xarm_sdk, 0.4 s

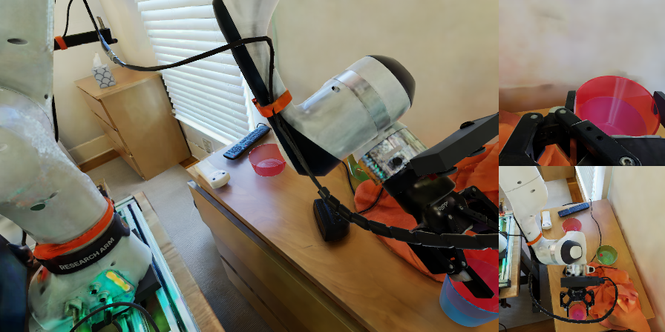R 429 -453 119, -8 -87 -48, -100 9 1, 77. Camera 115 -424 464, 39 69 -61, 80 -58 -15
arm.set_servo_cartesian([428.8, -453.0, 119.1, 178.2, -61.4, -93.4])
arm.set_gripper_position(736)

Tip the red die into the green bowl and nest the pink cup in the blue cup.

arm.set_servo_cartesian([435.3, -455.6, 103.7, 179.7, -62.2, -93.8])
arm.set_gripper_position(351)
